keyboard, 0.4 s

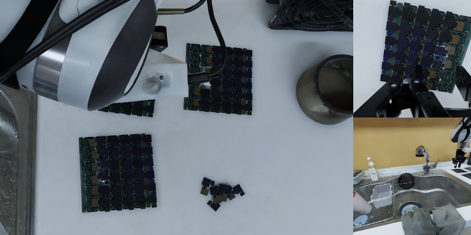R -11 657 238, -1 100 2, -100 -1 -8, 41. Camera 699, 12 97 23, 99 -12 0

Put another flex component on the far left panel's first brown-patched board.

> d34 s41 q16 x1
